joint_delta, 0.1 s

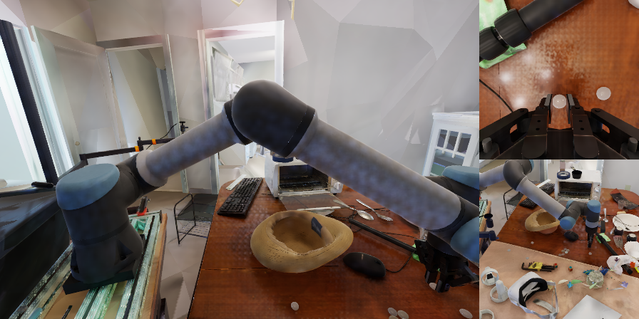R joints -205 -25 56 -120 -90 -15, 801 -227 31, 0 0 -100, -17 -98 0, 18. Camera 230 -480 492, 23 93 -27, 97 -26 -5

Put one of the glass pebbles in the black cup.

R500493501504500500483
